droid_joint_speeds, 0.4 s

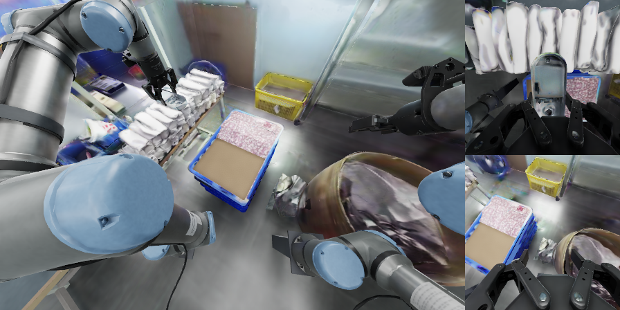R joints -73 -54 -113 -77 82 15, 371 -368 418, 47 0 -88, -1 -100 0, 87. L joints -71 -94 -75 -101 90 -47, 531 345 404, 0 0 -100, 91 -42 0, 67. Camera 66 -1 761, 49 11 -87, 10 -99 -7

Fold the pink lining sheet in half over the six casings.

[0.00, 0.00, 0.00, 0.00, 0.00, 0.00, 0.00, -0.55, -0.72, 0.42, 0.31, 0.00, -0.55, 0.39]
